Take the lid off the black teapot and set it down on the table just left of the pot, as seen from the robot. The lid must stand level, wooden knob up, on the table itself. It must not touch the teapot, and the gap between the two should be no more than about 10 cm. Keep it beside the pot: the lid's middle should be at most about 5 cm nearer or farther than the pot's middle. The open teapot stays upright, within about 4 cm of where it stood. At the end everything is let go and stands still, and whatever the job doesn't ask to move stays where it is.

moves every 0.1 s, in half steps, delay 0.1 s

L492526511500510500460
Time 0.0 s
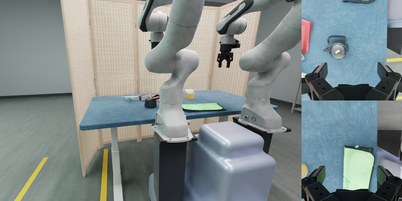C516 R633521531499600497517497401085e652434416 L510520512503600498517497402085e528434395

L484554521500520500460
L473580531500530500460
L474578525498526500460
L474586525498530500469
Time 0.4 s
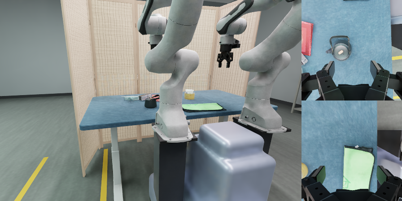C516 R633521531499600497517497401085e652434416 L508525514503600499510499400057e527432399

L476588528498534502478
L476590530500538502488
L478596528500542502500
L478600528500546502500
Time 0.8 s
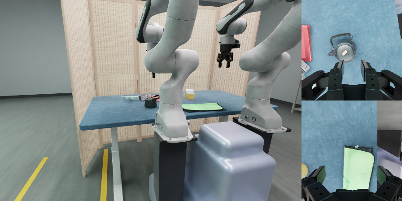C516 R633521531499600497517497401085e652434416 L504537518502600498494498400030e524429409

L481588523498540500500
L482590521498544500500
L484588521500546502500
L487572516500538502500
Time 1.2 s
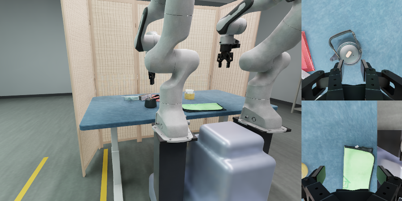C516 R633521531499600497517497401085e652434416 L501549522502600498475499403030e521427420

L492570511500538502500
L492562509500538502500
L493556507500538502500
L495544505500528502500
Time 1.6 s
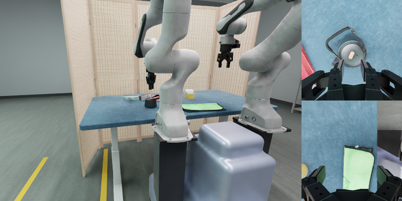C516 R633521531499600497517497401085e652434416 L500557524501600498458498409030e519426430

L495540503500528502500
L496534501502528500500
L496532501502528500500
L496532499500526500500
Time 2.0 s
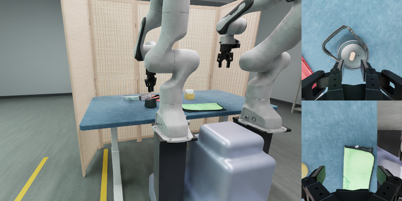C516 R633521531499600497517497401085e652434416 L500562524501600498447498415030e518426435

L498530498500524500500
L500530498500532500500
L502530498502540500500
L502526498502536500500
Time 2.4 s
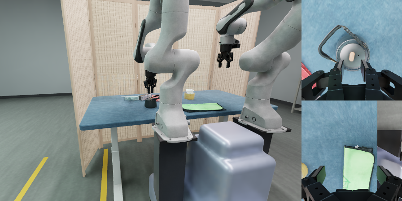C516 R633521531499600497517497401085e652434416 L499565524500600497436498423030e518427437

L503520496502524500500
L503516496500514500500
L501512496500508500500
L501510496
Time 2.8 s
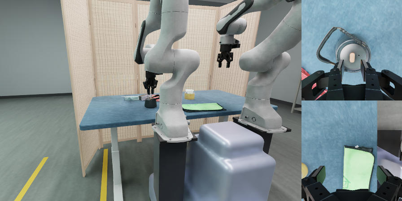C516 R633521531499600497517497401085e652434416 L499566524500600498428498430030e518427439

L501510496
L501510496
L500508498
L500504498
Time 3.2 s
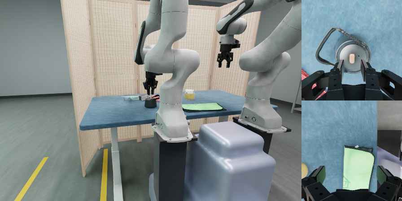C516 R633521531499600497517497401085e652434416 L499567524500600498427498432030e517427440

hold
hold
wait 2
L500510500
L500518498
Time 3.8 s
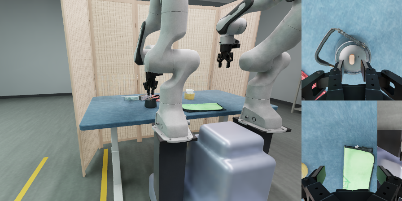C516 R633521531499600497517497401085e652434416 L499568524500600498427498432030e517427440

L500524498500502500500
L500522498
L500520498
L502520500
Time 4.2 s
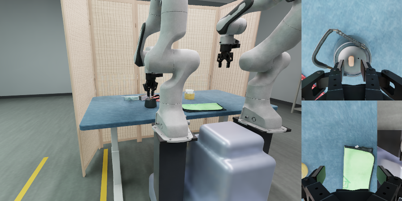C516 R633521531499600497517497401085e652434416 L499571524499600498426498433030e517427442

L502520500
L502522500500502498500
L504522503
L504516503
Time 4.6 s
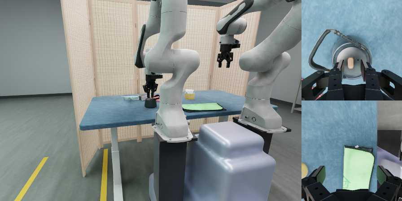C516 R633521531499600497517497401085e652434416 L499573523499600498425498434030e517428445

L504510503
L504504503
L504502503
L504500503
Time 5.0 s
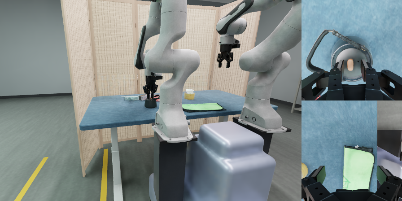C516 R633521531499600497517497401085e652434416 L499575523499600498425498434030e517428446

L504500503
hold
hold
hold
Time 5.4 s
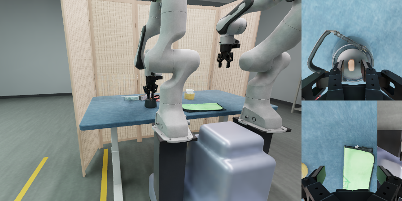C516 R633521531499600497517497401085e652434416 L499575523500600498425499434030e517428447

hold
L500500502500500500470
L500500502500500500470
L500500502500500500474
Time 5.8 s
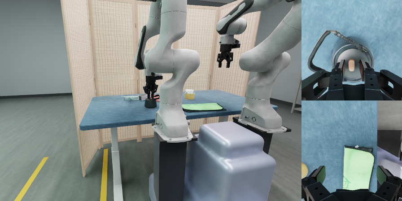C516 R633521531499600497517497401085e652434416 L500575523500600498425499434021e517428447

L500500502500500500484
L500500502500500500489
L500500502500500500489
L500500502500500500489
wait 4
L500494500
L500488498
L500478498
L500466498
L500444498
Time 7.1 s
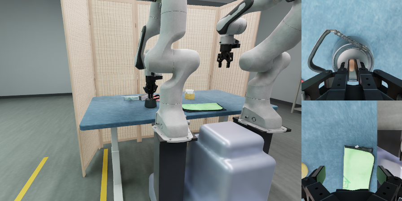C516 R633521531499600497517497401085e652434416 L499574524500600499425499434011e517428446

L501424496
L501430494
L500446488
L498466481
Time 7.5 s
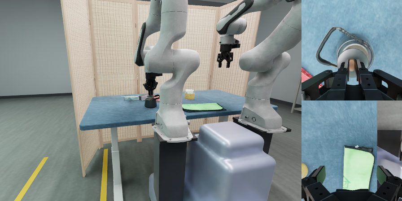C516 R633521531499600497517497401085e652434416 L500568526501600500425501434011e517427442

L496480477495500503490
L497488475495500505490
L496488477495500505490
L496488481
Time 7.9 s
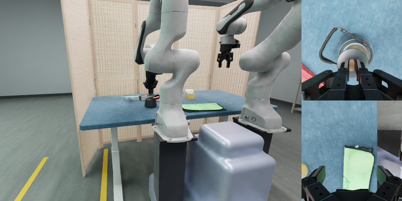C516 R633521531499600497517497401085e652434416 L500566526501600499424500435011e517427439

L497490485
L500494490
L501498494
hold
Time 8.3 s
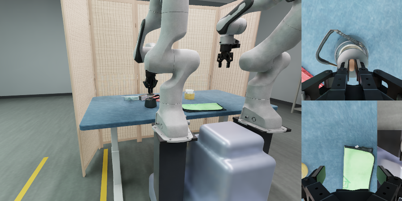C516 R633521531499600497517497401085e652434416 L499564524499600498425498434011e518427436

hold
hold
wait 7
L470502498
L440502492
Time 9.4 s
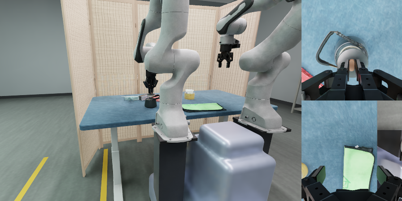C516 R633521531499600497517497401085e652434416 L500564523499600498425498434011e518426436

L413500489
L420500492
L416506493
L416514493
